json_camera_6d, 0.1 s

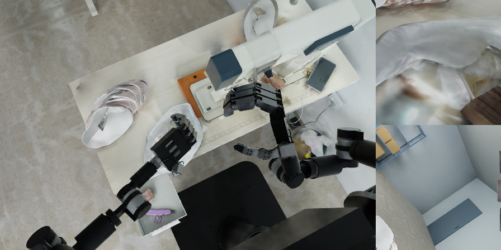R 127 20 792, -94 24 25, 23 97 -6, 80, tips -112 -54 138, -135 -143 137, -110 -163 136, -85 -182 129. L -66 76 1208, -44 -6 89, 20 -98 4, 92, tips -107 49 141, -142 153 136, -117 174 136, -91 192 128. Camera 1211, 0 -28 -96
{"right": {"position": [0.127, 0.020, 0.792], "rotation": [0.254, 0.003, 0.967, 0.234, 0.970, -0.065], "gripper": 0.080, "thumb": [-0.112, -0.054, 0.138], "index": [-0.135, -0.143, 0.137], "middle": [-0.110, -0.163, 0.136], "ring": [-0.085, -0.182, 0.129]}, "left": {"position": [-0.066, 0.076, 1.208], "rotation": [-0.872, -0.201, -0.447, 0.205, -0.978, 0.041], "gripper": 0.092, "thumb": [-0.107, 0.049, 0.141], "index": [-0.142, 0.153, 0.136], "middle": [-0.117, 0.174, 0.136], "ring": [-0.091, 0.192, 0.128]}}

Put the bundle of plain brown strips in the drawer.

{"right": {"position": [0.125, 0.019, 0.795], "rotation": [0.259, 0.009, 0.966, 0.231, 0.970, -0.071], "gripper": 0.079, "thumb": [-0.112, -0.055, 0.138], "index": [-0.136, -0.144, 0.137], "middle": [-0.110, -0.164, 0.136], "ring": [-0.085, -0.182, 0.129]}, "left": {"position": [-0.058, 0.072, 1.209], "rotation": [-0.877, -0.190, -0.442, 0.201, -0.979, 0.022], "gripper": 0.080, "thumb": [-0.109, 0.053, 0.139], "index": [-0.134, 0.144, 0.137], "middle": [-0.109, 0.164, 0.137], "ring": [-0.084, 0.182, 0.129]}}
